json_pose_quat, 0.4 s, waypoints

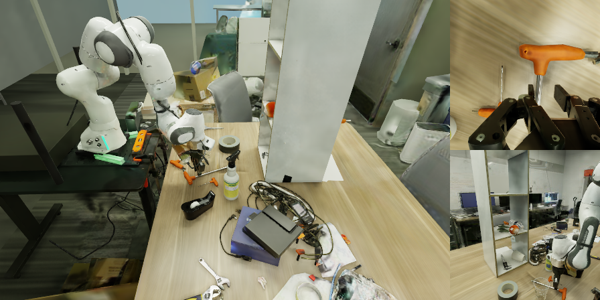R 430 -63 42, -1 0 -100, -50 87 0, 32. Camera 579 -1000 872, -1 80 -59, 100 1 0
{"arm": {"position": [0.430, -0.063, 0.042], "rotation": [0.004, 0.259, -0.966, -0.001], "gripper": 0.032}}

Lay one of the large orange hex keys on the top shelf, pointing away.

{"arm": {"position": [0.436, -0.062, 0.017], "rotation": [0.000, 0.265, -0.964, 0.002], "gripper": 0.033}}
